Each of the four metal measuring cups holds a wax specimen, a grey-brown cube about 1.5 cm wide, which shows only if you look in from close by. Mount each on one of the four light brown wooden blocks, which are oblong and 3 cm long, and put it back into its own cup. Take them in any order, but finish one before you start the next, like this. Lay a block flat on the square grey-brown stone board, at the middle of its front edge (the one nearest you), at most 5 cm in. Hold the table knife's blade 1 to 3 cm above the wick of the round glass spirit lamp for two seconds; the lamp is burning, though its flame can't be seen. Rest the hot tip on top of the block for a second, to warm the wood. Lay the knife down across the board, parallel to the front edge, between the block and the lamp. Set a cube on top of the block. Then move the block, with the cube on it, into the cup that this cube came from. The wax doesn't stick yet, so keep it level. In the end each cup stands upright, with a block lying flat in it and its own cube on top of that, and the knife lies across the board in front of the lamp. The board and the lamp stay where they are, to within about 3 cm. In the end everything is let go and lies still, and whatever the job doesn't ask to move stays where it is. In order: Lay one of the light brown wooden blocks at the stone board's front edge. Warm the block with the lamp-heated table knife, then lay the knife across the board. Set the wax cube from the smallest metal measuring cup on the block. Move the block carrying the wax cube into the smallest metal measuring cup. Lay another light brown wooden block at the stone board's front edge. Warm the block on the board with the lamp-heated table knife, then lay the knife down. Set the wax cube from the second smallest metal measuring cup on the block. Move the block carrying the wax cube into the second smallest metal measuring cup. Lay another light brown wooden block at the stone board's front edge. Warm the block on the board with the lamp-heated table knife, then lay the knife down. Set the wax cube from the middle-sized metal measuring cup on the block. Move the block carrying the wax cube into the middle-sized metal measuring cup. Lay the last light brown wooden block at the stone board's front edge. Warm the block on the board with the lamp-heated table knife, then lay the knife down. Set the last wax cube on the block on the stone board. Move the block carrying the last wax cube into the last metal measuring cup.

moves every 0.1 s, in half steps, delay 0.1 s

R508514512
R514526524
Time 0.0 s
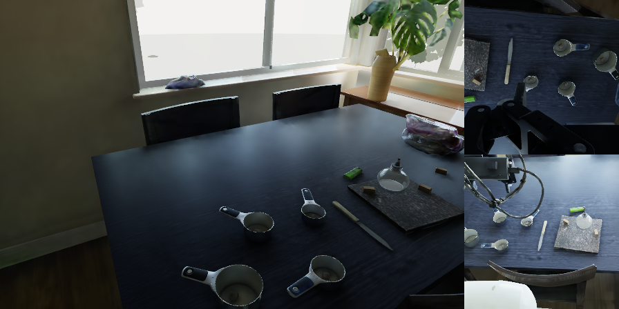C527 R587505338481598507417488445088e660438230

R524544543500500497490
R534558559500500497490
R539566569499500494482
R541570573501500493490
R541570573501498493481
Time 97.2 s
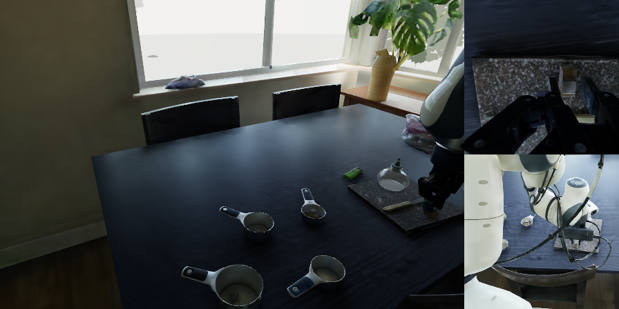C527 R625612396500600500406500466029e621454331

R498516499
R499518502
R499518502
R500518503
R500512503502500501472
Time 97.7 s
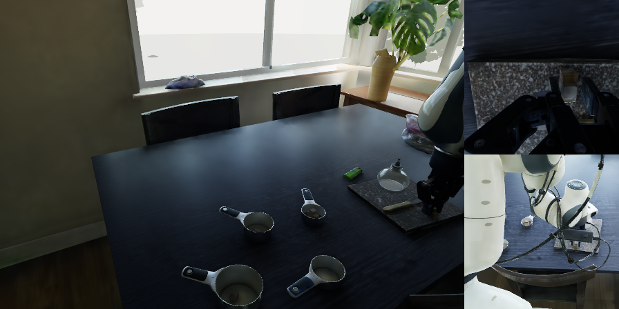C527 R625615395501600499406500467028e621455332

R500508503502500501472
R500504503502500501475
R500500503500498500484
R500500503500498500486
R500500503500498500486
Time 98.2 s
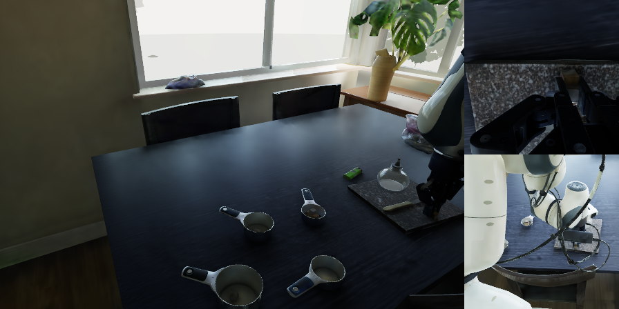C527 R625616395500600500406500467015e621456333

R500480500500500500486
R500460500
R498430496500496500490
R496404492500492500490
R479398472497488500490
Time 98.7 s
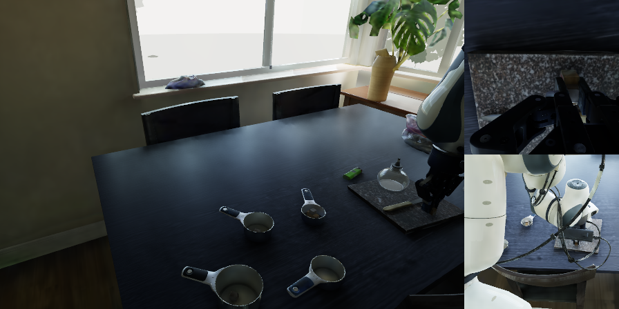C527 R624613398500600502406500466015e621455331

R462402452496486499490
R440426435494484498490
R429450423493484496490
R424470419494486495490
R424480419494488495490
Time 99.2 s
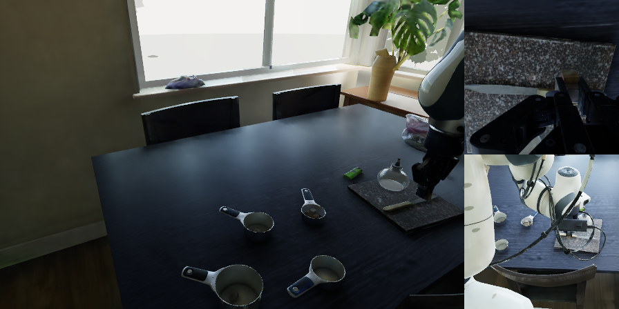C527 R613601393498600502410499456015e618446322

R425484425495488496490
R427484429498488496490
R426482433500490497490
R424482435501490496490
R423482436501490496490
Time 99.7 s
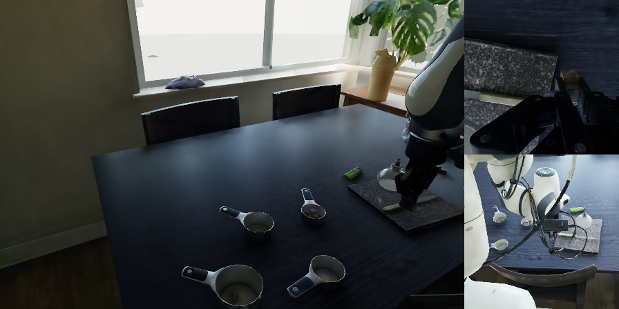C527 R597601382499600499414498449015e612443317

R423482436501488496490
R423482436501488498490
R425484437501488498490
R425484437503490497490
R426484439503490497490
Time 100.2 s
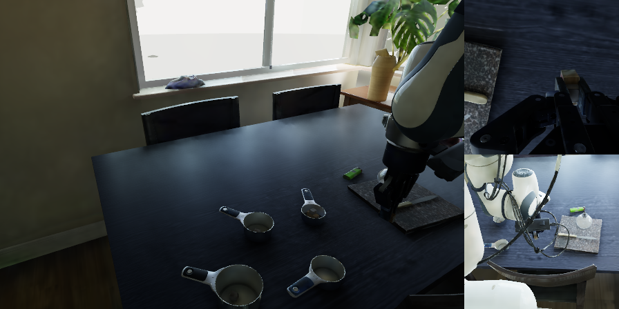C527 R581601373499600499419498441015e606442313

R425484437503490497490
R425484437503488497490
R426484439503488497490
R426484441503488497490
R426486441501490498490
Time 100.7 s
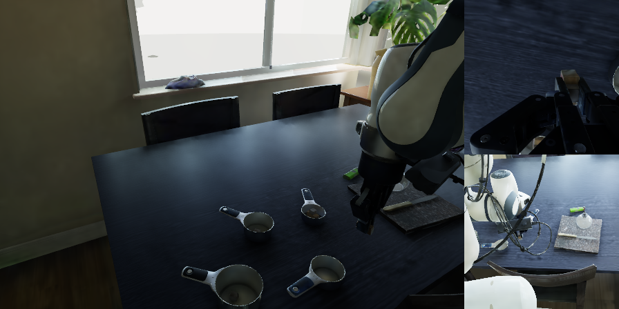C527 R565600362499600499425499434015e601442308

R428488446501490498490
R448488462501494498490
R456494469503494497490
R465498473501494496490
R466502475501496496490
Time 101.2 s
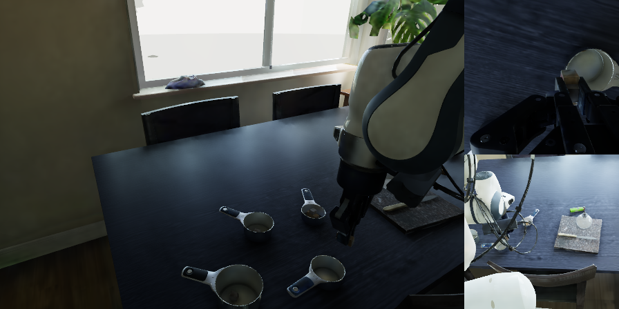C527 R553600355498600499429498430015e597442304

R468506476501496496490
R478506482
R486512486
R492514491
R492516491501498496490
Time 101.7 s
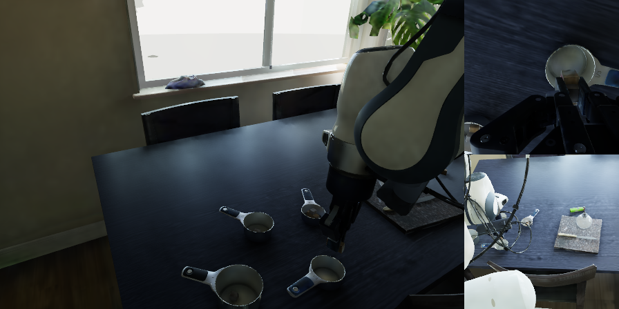C527 R548601352498600499431498428015e594443304

R491518492
R489518491
R488518493
R492514494503498497490
R494510495
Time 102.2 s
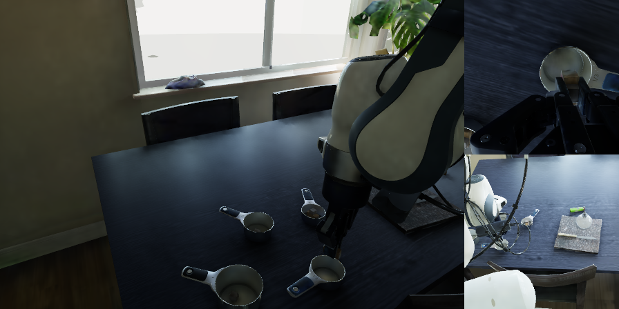C527 R547604351499600499432498427015e593445305

R497504497
hold
hold
hold
hold
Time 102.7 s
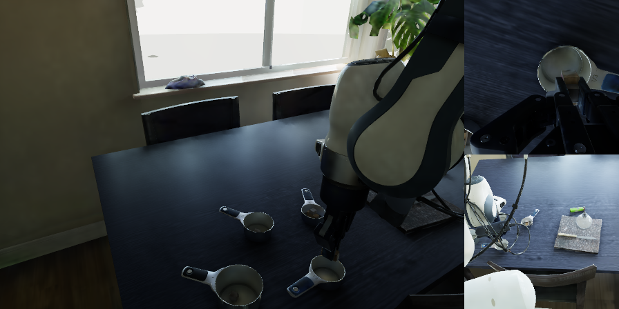C527 R546604351499600499432499426015e591446305

R500518500
R499536504
R502550504
R505554504
R504550501
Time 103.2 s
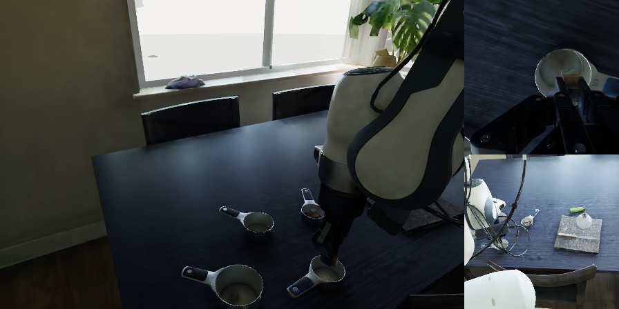C527 R546609350500600500432500427015e589448306

R502534501
R497518503
R496506502
R496500502
hold
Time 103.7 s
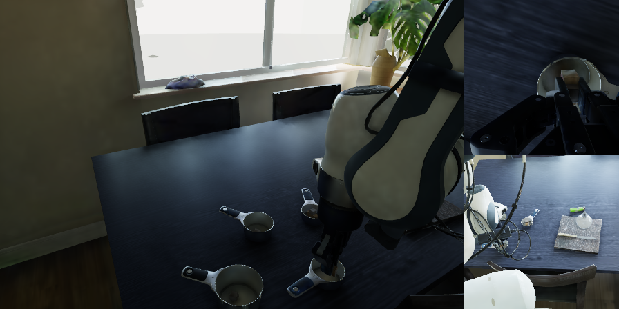C527 R547614350501600500432500427015e587452309

hold
R500506500
R500512500
R500518500
R500522500
R497518500
R499516502
R499516502
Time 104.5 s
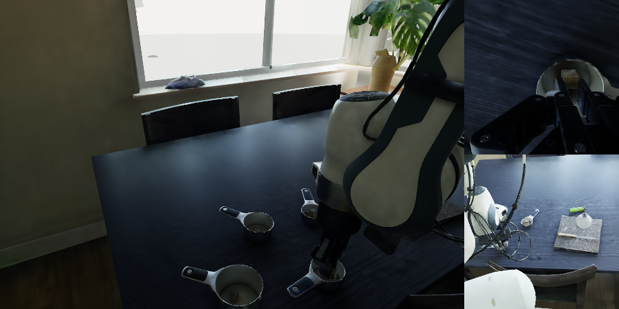C527 R547616350501600500432501426015e586454309

R499514502
R499514502
R499510502499502502514
R499506502499502502511
R499504502499502502511
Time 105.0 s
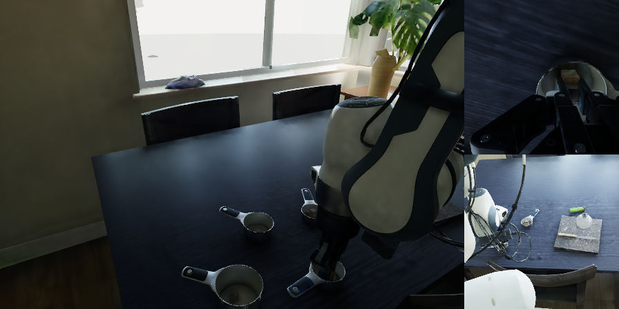C527 R546618350501600500432501426022e585455310

hold
hold
hold
hold
hold
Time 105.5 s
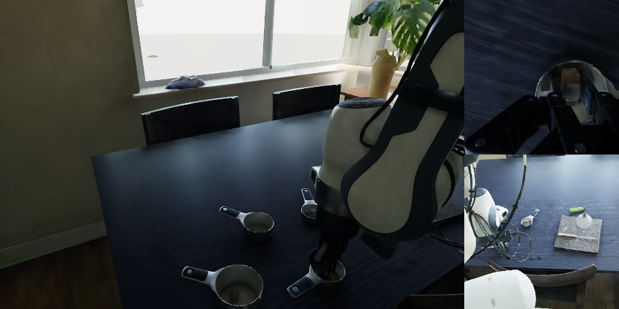C527 R546618350500600500432500427025e585456311

hold
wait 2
R504480495
R508460494
R508430494
R510404491
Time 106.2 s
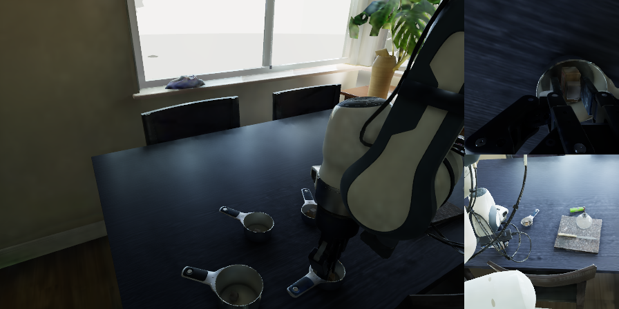C527 R545617351499600500432500427025e587454310

R523390498
R537386505
R564408517497496495506
R586432525497494495506
R602458530497492495513
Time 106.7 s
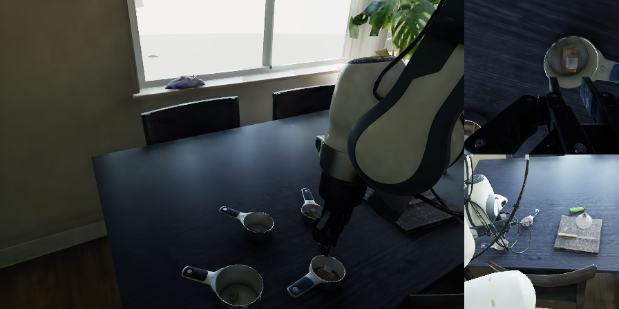C527 R548602355498600501431499427032e594445306

R610476534497490495509
R607482534497490495507
R601484535497488495500
R598484535498488496500
R596484535498488496500
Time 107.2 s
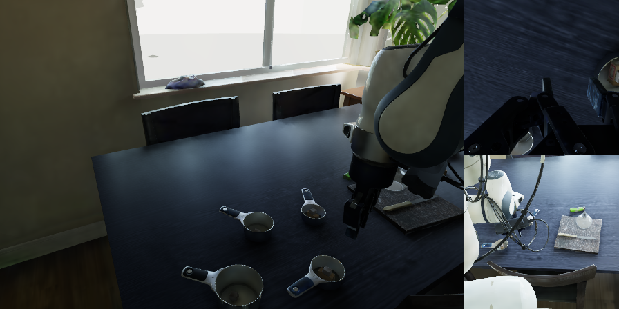C527 R565601365499600501433500425041e602443310

R596482535498488496500
R596482535500488497500
R596482535500488497500
R594482534498488499500
R593484535497488497500
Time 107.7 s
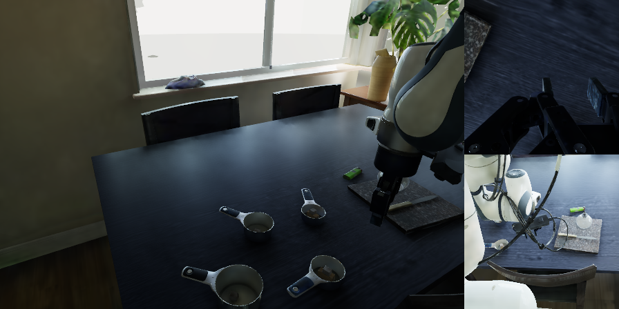C527 R582601374499600501436500423041e609442314

R590484536497488497500
R587484536497488497500
R583484538497488497500
R583486538497488497500
R583488541497488497500
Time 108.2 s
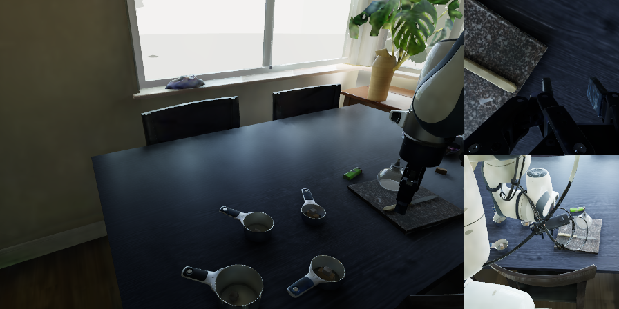C527 R598600383499600502439501421041e616442318

R583492541495488496500
R583494541494488498500
R582498542494488498500
R584500543494488498500
R582502545494488498500
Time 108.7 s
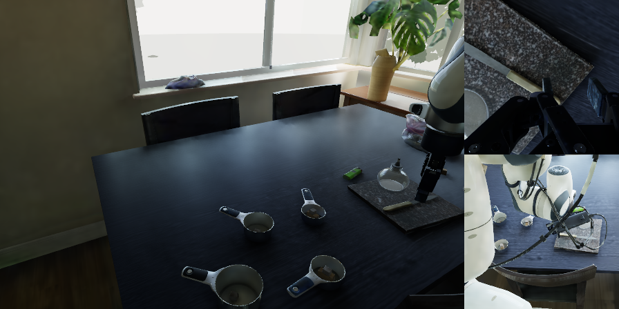C527 R614599392499600502441501419041e623443321

R581502544494488498500
R581502544494488498500
R581500544494488498500
R581500546494488498500
R581500546494488498500
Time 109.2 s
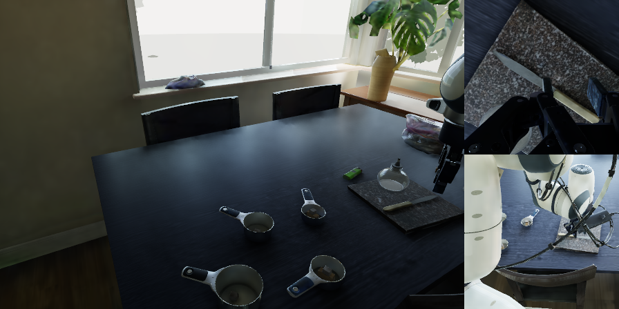C527 R630599401499600502444501417041e630446325

R581502546494488498500
R581502546494488498500
R581502546494488498500
R583502548494488498500
R583502548494488498500
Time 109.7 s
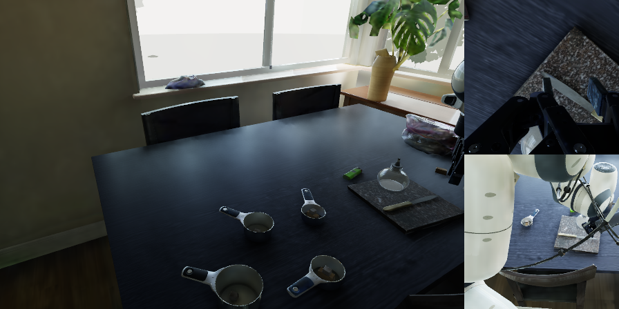C527 R644598409500600502447502415041e636450328

R583502548494488498500
R583502548494488498500
R581502549494488498500
R581506549493488499500
R581508549494488501500
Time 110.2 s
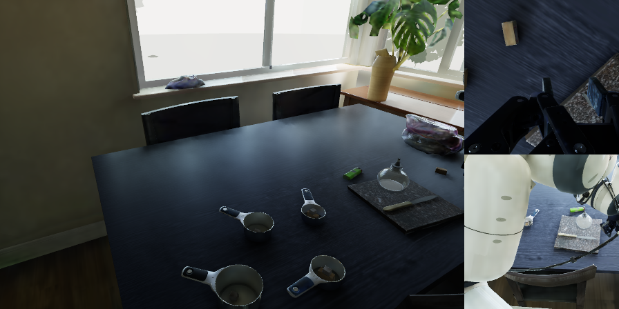C527 R661598420500600502450502413041e643456333

R578526547496488499500
R574540546494488498500
R556560536494488498500
R538570526493488499500
R523564519493488499500
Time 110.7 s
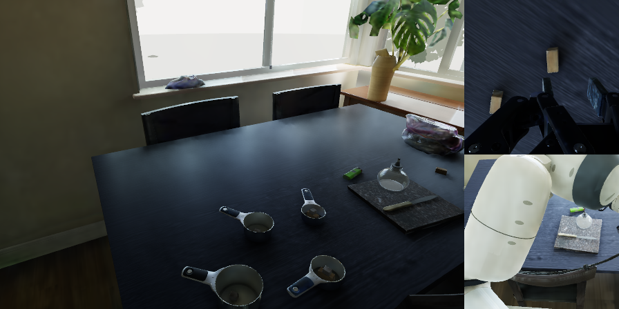C527 R673605427499600502453502411041e649464338

R514556511494490498500
R509544508496492499500
R508534506497494497500
R506526505497494497500
R508516506498494496500
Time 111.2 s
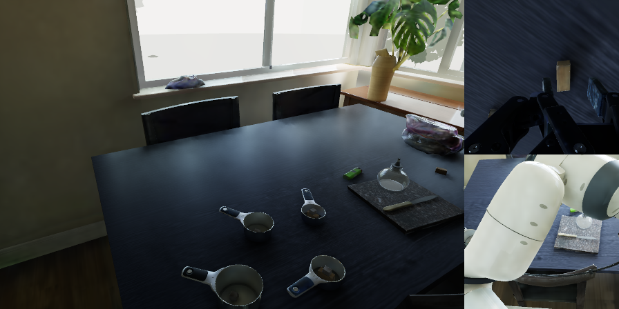C527 R674615427499600500455500411041e651472341

R506506505500494497500
R506500505500494497500
R506498505500494497500
R507498504500494497500
R506504502500494497500
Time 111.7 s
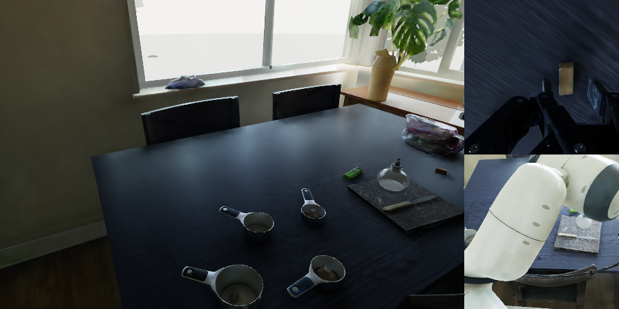C527 R675616428499600500455500411041e652474342

R504510501500494497500
R503512500
R502514501
R503516503
R503514503
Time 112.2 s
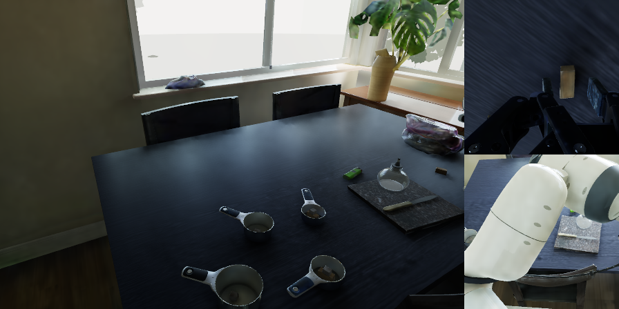C527 R675617428500600500457500410041e652475343

R503512503
R503508503
R503504503
R503500503
R503500503
